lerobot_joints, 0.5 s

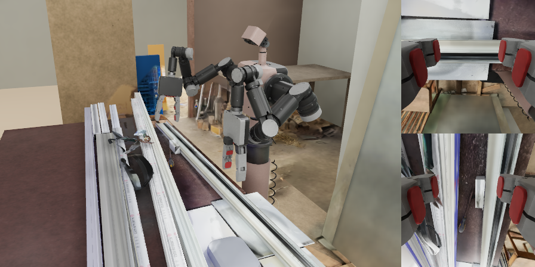R joints -35 69 -115 114 60 -133 -35, 414 -404 176, 16 12 -98, -99 3 -16, 106. L joints -148 -73 116 -115 -72 147 -72, 344 423 182, 1 0 -100, 2 -100 0, 106. Camera 946 1678 866, -32 -88 -34, -94 34 0
{"right_j1.pos": -35.5, "right_j2.pos": 68.5, "right_j3.pos": -115.4, "right_j4.pos": 113.7, "right_j5.pos": 59.7, "right_j6.pos": -132.9, "right_j7.pos": -35.1, "right_grip.pos": 100, "left_j1.pos": -148.2, "left_j2.pos": -72.8, "left_j3.pos": 115.9, "left_j4.pos": -115.0, "left_j5.pos": -71.6, "left_j6.pos": 146.9, "left_j7.pos": -72.2, "left_grip.pos": 100}

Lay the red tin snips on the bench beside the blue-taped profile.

{"right_j1.pos": -39.7, "right_j2.pos": 79.9, "right_j3.pos": -123.3, "right_j4.pos": 120.6, "right_j5.pos": 38.6, "right_j6.pos": -136.1, "right_j7.pos": 19.0, "right_grip.pos": 100, "left_j1.pos": -148.2, "left_j2.pos": -72.8, "left_j3.pos": 115.9, "left_j4.pos": -115.0, "left_j5.pos": -71.6, "left_j6.pos": 146.9, "left_j7.pos": -72.2, "left_grip.pos": 100}
